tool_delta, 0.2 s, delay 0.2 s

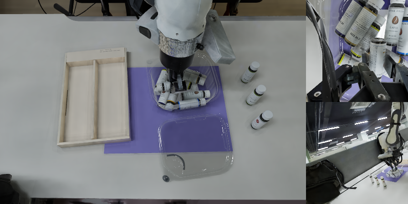R 48 509 304, 0 100 1, 15 1 -99, 28. Camera 553, -1 90 44, 100 1 0

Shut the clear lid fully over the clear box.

R497509464498503501501
